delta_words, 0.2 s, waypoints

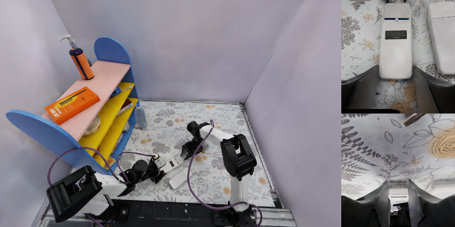R 99 844 365, -23 96 -14, 51 -1 -86, 29. L -33 835 285, 76 44 47, 52 1 -85, 53. Camera 859, 1 77 64, 100 -1 0

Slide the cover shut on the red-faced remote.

R left 11 up 3 near 8 tipaway 1 close 1 L right 0 tipaway 0 close 13
